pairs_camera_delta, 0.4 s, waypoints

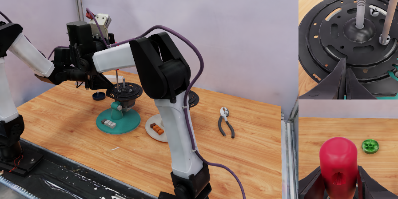R -126 -174 831, 44 -45 78, 90 22 -38, 28. L -168 -60 938, 99 9 12, 5 54 -84, 0. Camera 585, 1 -85 -52

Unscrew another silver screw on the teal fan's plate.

R: position x=+0 y=+11 z=+4 rotation rx=-1.8 ry=-9.7 rz=-7.4 grip=-28 | L: position x=+0 y=+0 z=+0 rotation rx=-0.1 ry=-0.1 rz=+0.0
